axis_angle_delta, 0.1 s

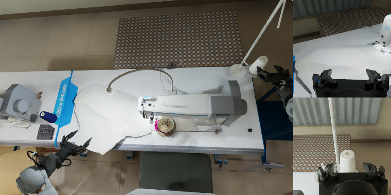R 622 -424 256, 84 4 -53, 4 -100 -1, 76. L 294 454 193, 74 -31 -59, -39 -92 0, 89. Camera 152 1 1074, 36 15 -92, 5 -99 -14

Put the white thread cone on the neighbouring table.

right position: 2.4 0.2 -2.4; rotation: -0.68 0.60 0.42 1.2; gripper: 7.5
